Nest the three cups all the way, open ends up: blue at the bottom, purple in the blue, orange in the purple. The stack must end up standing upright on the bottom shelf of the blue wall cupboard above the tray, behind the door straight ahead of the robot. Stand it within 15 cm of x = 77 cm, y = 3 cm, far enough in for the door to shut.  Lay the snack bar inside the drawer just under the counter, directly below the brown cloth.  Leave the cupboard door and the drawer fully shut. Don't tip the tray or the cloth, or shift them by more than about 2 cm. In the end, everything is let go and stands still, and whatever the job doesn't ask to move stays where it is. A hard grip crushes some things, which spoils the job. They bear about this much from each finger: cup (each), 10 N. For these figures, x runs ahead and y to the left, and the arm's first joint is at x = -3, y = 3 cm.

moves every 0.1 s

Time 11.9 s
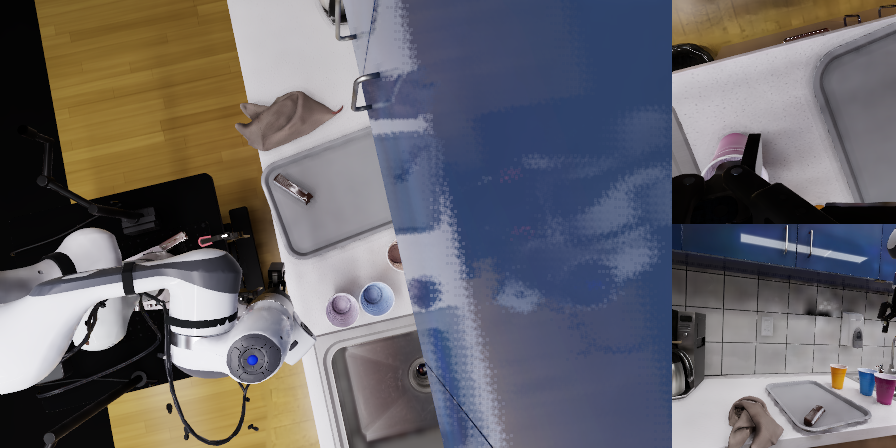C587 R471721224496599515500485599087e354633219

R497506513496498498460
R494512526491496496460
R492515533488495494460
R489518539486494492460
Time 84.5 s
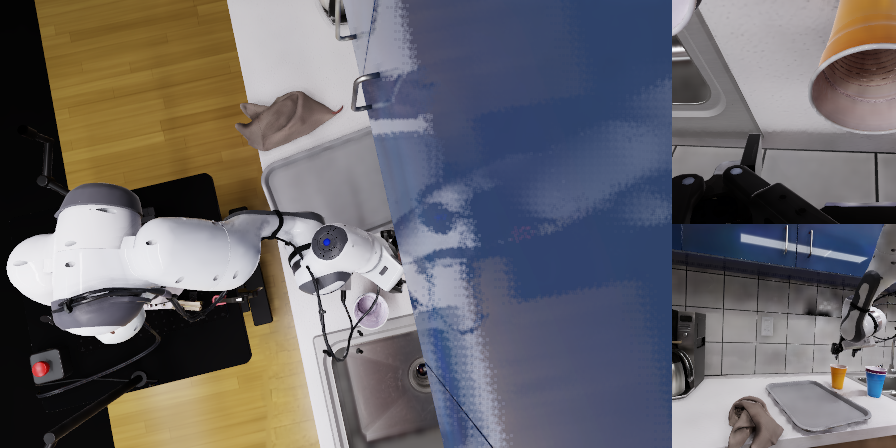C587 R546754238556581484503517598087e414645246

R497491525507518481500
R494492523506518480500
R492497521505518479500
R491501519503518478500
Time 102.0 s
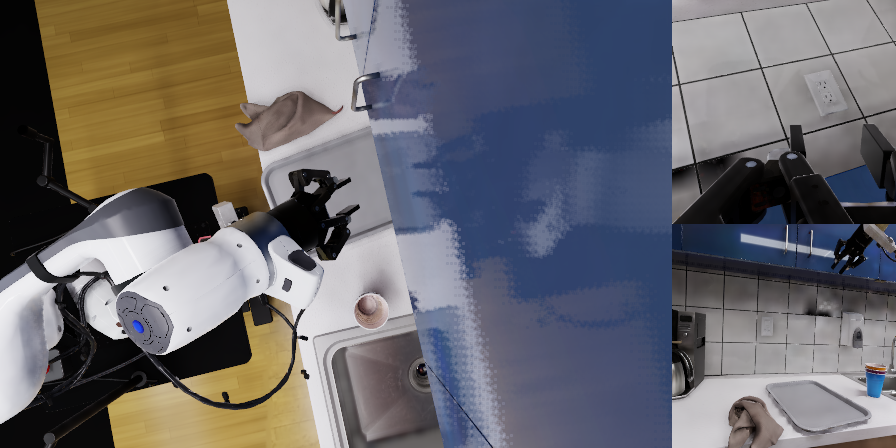C587 R506652270559567544466471589040e360637197

R484442536491492479500
R485441536490493479500
R486441537489493479500
R486442538489494480500
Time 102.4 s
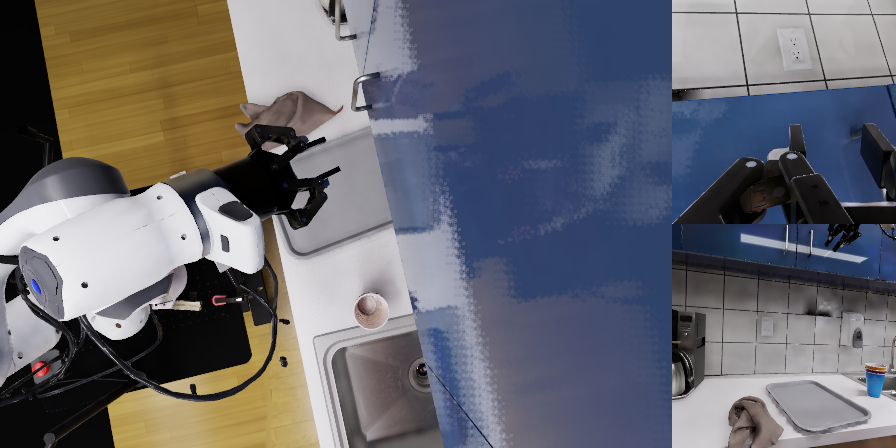C587 R497633281568558544455486588040e356637198

R487443538490495480500
R495462528492497486500
R503481517495498491500
R510495509497500496500
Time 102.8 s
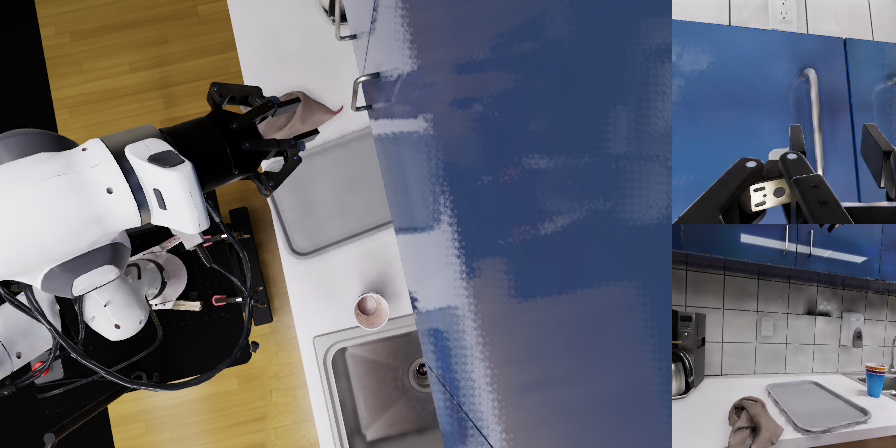C587 R492621288573552544450497587040e354637199

R514502505497500497500
R513502506497500498500
R513502507497500498500
R512502508498500498500
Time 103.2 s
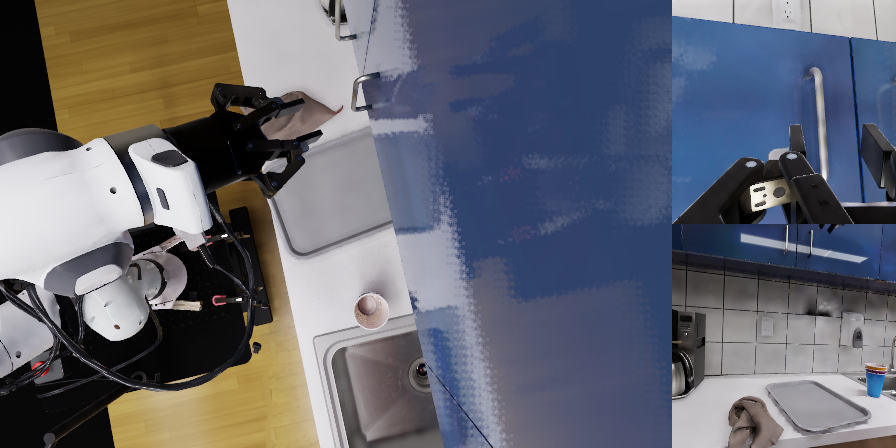C587 R493621288574551543450499587040e354637200

R509501507
R506500505
R502499502
R499498500
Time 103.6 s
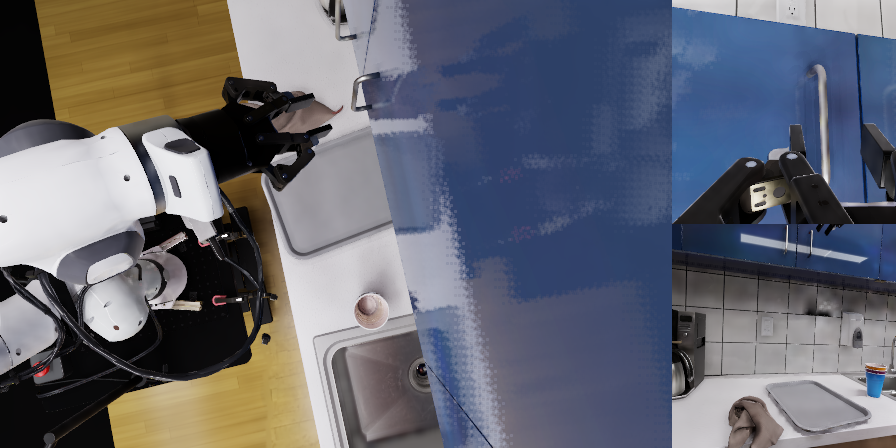C587 R496621289575551542451501587040e356636203

R497498499
R497499499
R497501500
R497502500
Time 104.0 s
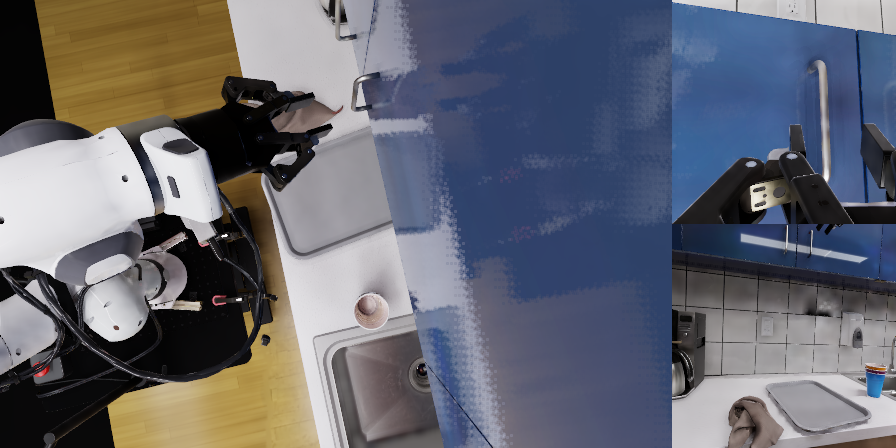C587 R496621289575551542451500587040e356635203

R497502500
R497502500
R497502499
R497502499
R506507504
R514513510
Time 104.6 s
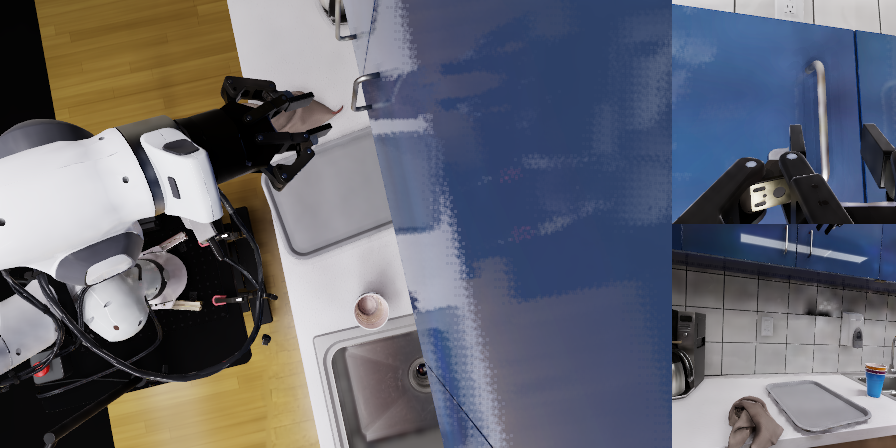C587 R496621290575551543450500587040e356635203

R522518515
R530520519
R535521520
R537520520
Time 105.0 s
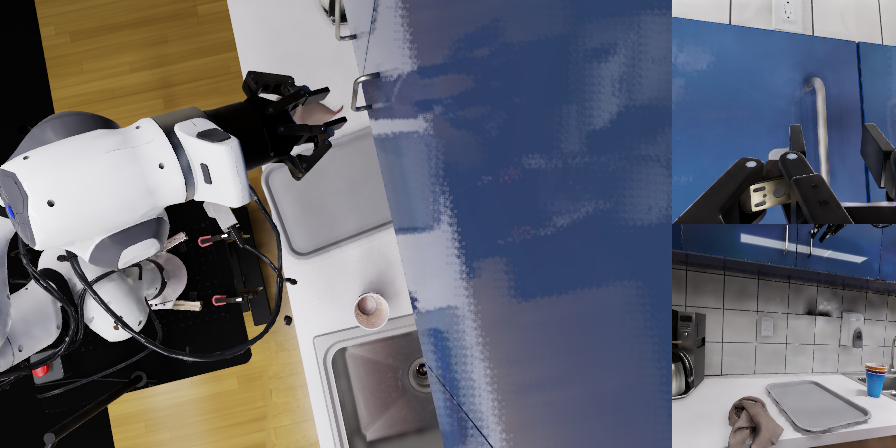C587 R502627294574552543450500587040e360634207

R533516518
R529512516
R520504512
R514499508
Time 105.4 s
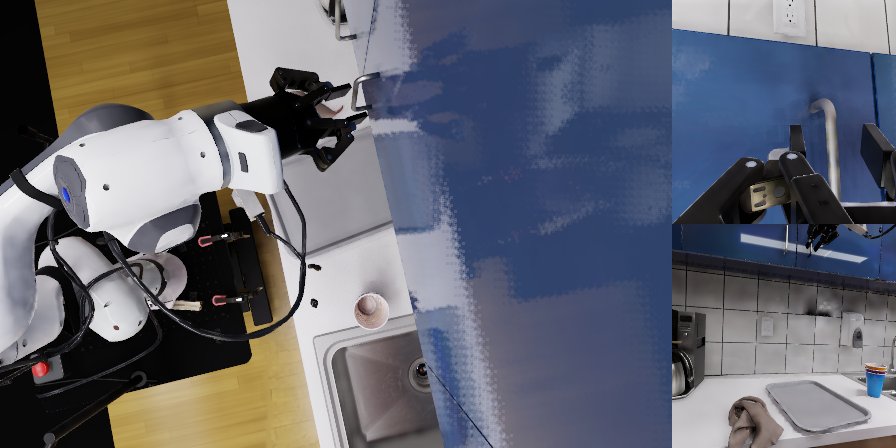C587 R508632297574552542451500587040e364632210

R509495506500499499460
R507494504501499499460
R507495504501499499463
R506496505500499499473
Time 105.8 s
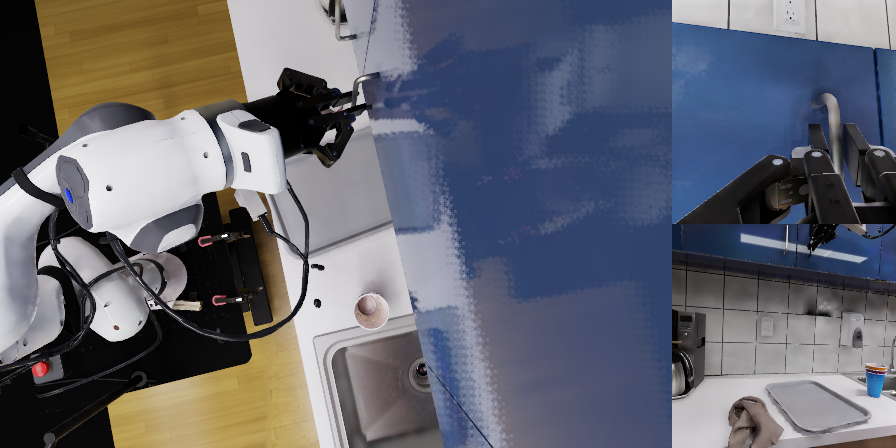C587 R509632297574552543450500587012e364632211

R506498505500499499483
R506498503500500499492
R505498502500500499492
R505498501500500499492
R505498502
R505498502
R505498502
R505498502
R491498497500498500492
R476498492499497501492
R472498491499496501492
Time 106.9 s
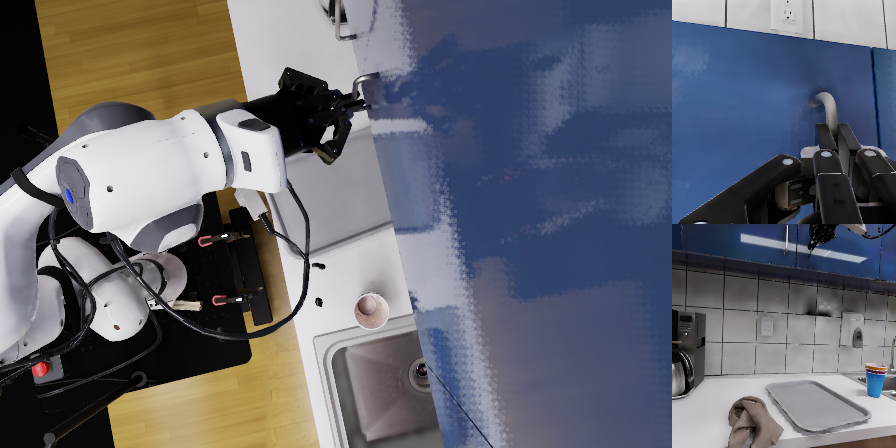C587 R508632298574552543449500586008e364632210

R459498485499495502492
R448498480498494503492
R445499478499494503492
R442498474499494503492
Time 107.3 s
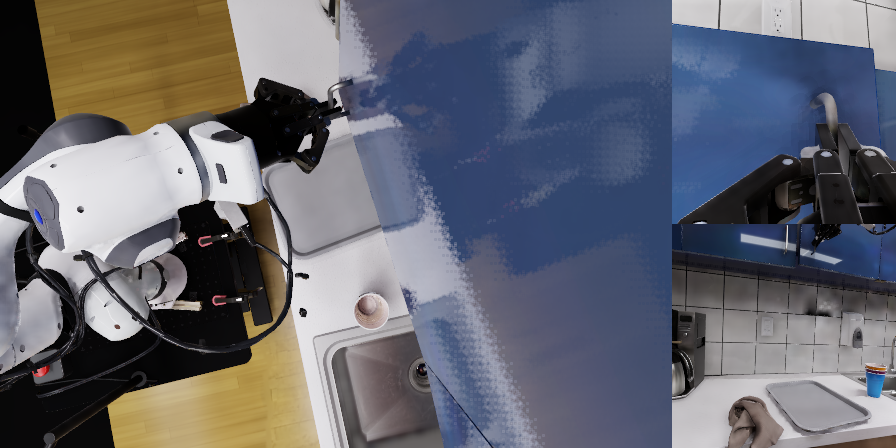C587 R499632294570554546445501584008e359635204

R441498471499494503492
R445498471499495503492
R446498468499495502492
R447498465499495502492
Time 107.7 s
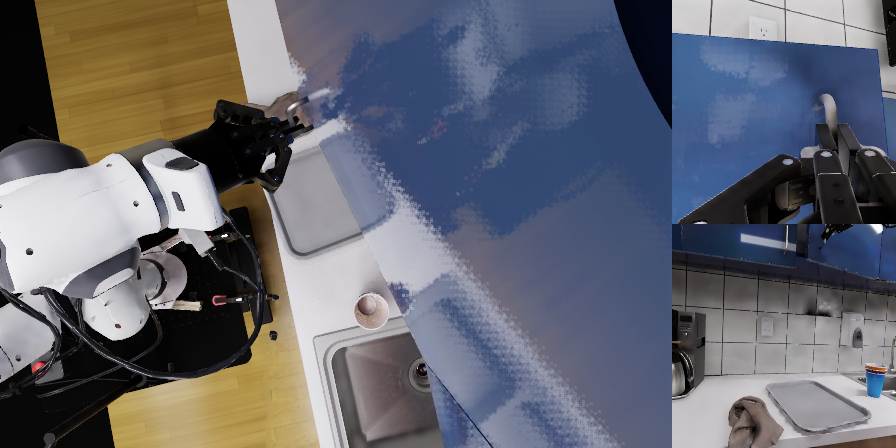C587 R486632288566557549440500580008e351639195

R451498466499496502492
R452498462499496502492
R453498460499496502492
R457498461499496501492
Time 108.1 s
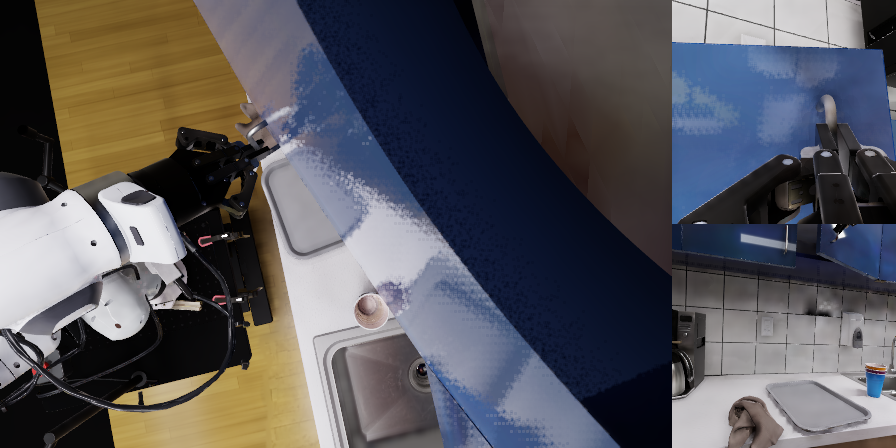C587 R475632280562560551436500577008e345646188

R458498458499496501492
R459498456499496501492
R463498458499496501492
R465498455499496502492
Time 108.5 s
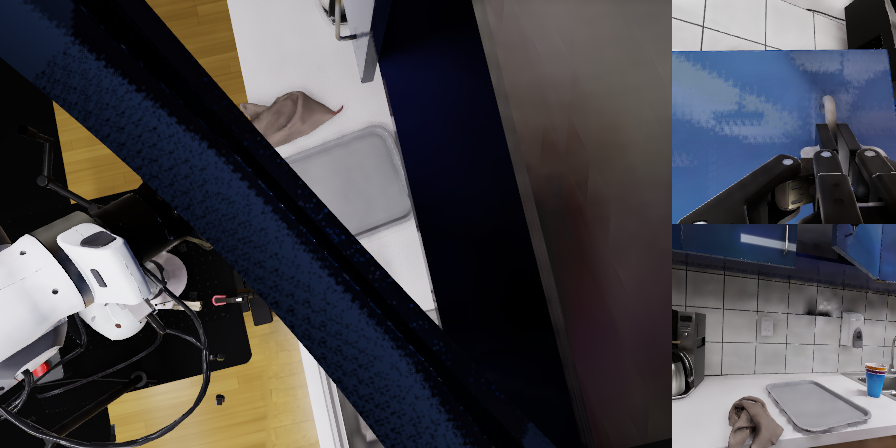C587 R465632271558562553432501573008e339653181

R468498454500496501492
R471498455500497501492
R479498464
R483498467500500501492
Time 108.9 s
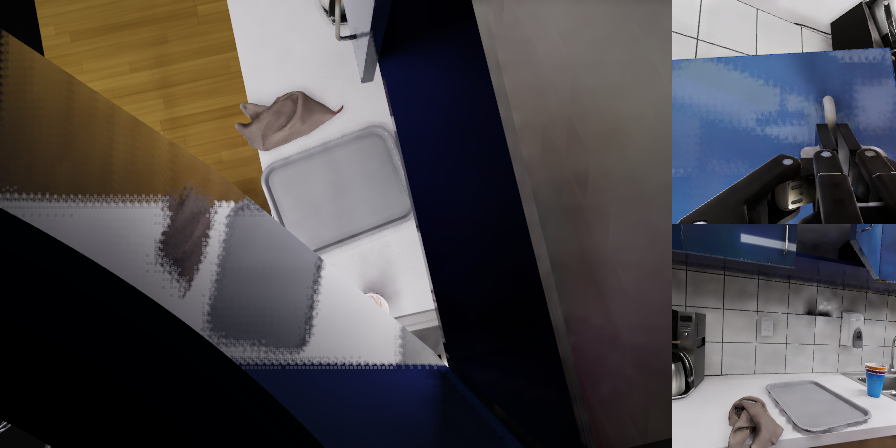C587 R457632261554563556428500569008e336659176

R487498471499500500492
R489498473
R491498474499501501492
R492498476
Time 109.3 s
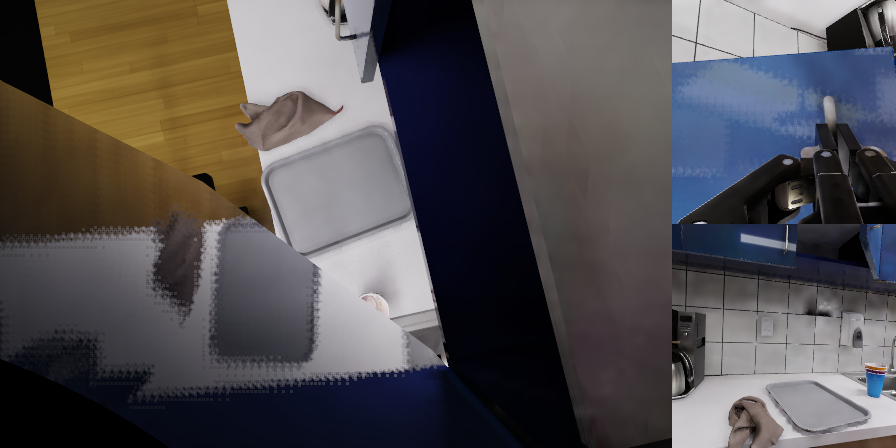C587 R454632257552564557426500568008e334662174

R493498477499501501492
R494498478
R494498479
R495498479
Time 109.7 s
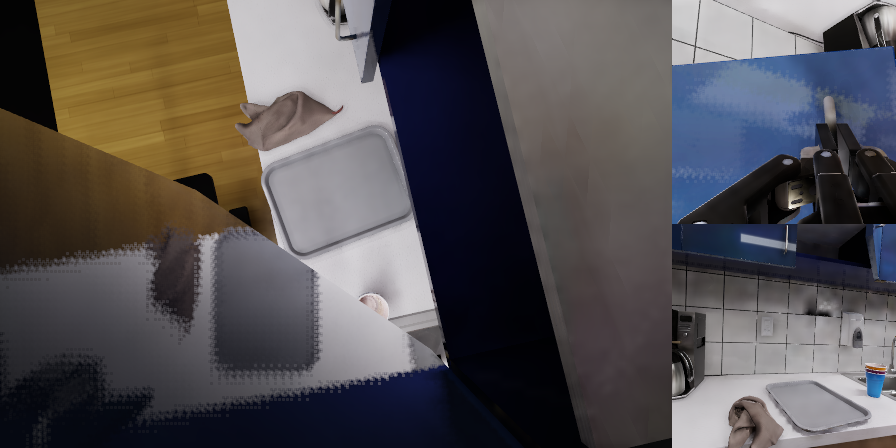C587 R452632254551564557426500567008e334664173

R496498481499502501492
R497498483
R498498485
R499498487
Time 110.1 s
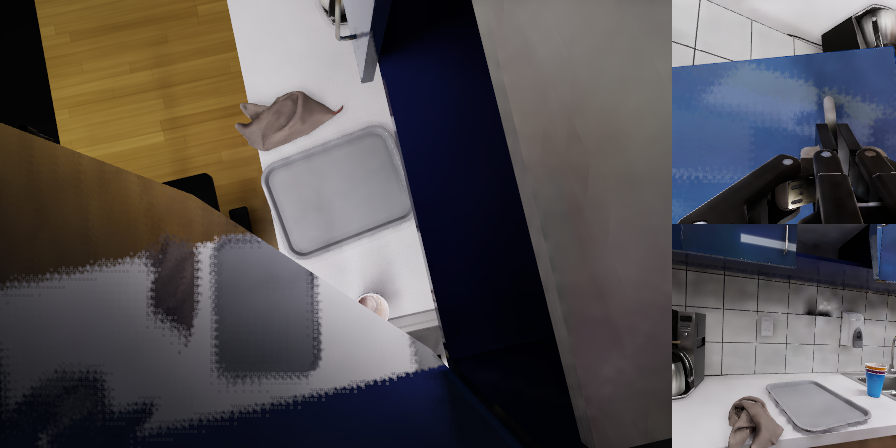C587 R451632252550565557425500566008e333665173

R500498488
R500498489
R501498490
R502498492
